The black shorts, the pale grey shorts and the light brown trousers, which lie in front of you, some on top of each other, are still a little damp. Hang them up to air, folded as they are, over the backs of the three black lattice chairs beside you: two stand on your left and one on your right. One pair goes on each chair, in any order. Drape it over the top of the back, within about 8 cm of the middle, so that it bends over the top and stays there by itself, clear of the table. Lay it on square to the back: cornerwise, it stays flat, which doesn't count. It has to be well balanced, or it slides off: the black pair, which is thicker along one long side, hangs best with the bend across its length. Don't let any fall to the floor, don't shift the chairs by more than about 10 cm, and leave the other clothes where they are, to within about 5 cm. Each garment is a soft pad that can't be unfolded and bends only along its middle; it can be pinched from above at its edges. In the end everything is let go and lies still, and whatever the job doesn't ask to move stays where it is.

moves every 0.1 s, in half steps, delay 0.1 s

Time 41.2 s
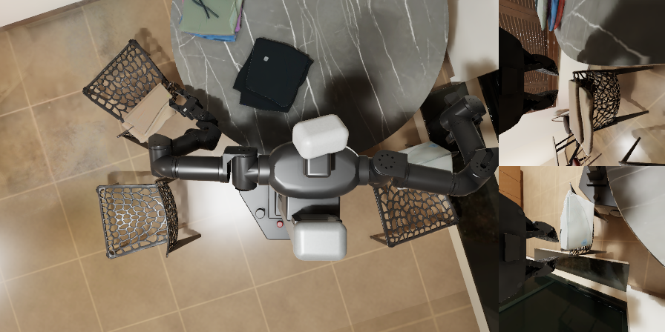C592 R706976268520592466592494539037e673869234 L402983318435560546437490423037e409884246

L512450495
L508468498
L504486498
L502496500
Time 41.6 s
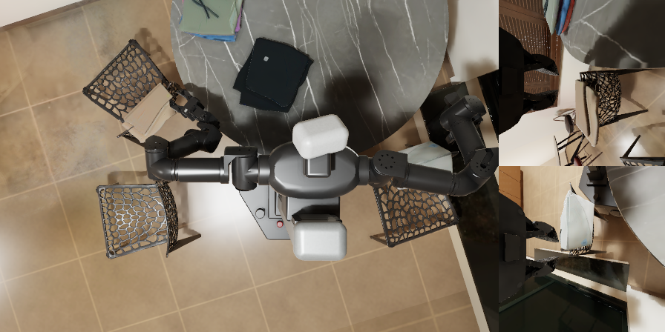C592 R706976268520592466592494539037e673869234 L403976317435560546437491423037e408878244

hold
hold
L496502502496500496500
L492506506492500493500
L483510517487504483500
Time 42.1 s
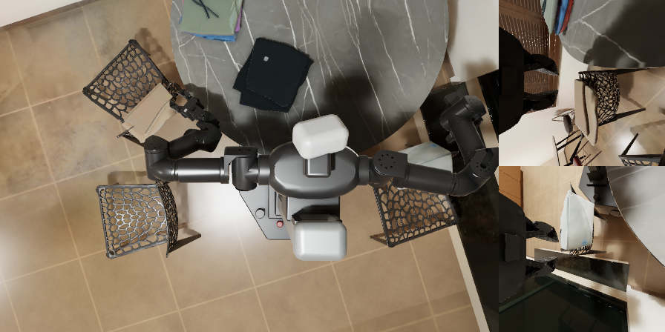C592 R706976268520592466592494539037e673869234 L403977317436564544437489423037e408875243

L477516523480506473500
L464514530476506467500
L456514537474506464500
L450512541474506464500
